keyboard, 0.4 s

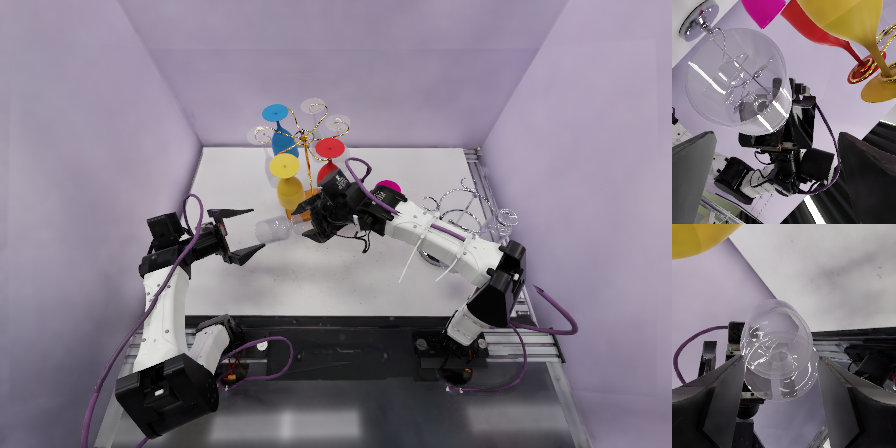R -87 603 366, -57 73 39, 42 66 -62, 56. L -211 608 349, 73 34 60, -24 -69 68, 91. Camera 858, 0 86 51, 100 0 0

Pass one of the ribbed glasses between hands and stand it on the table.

R> d1 x11 L> a1
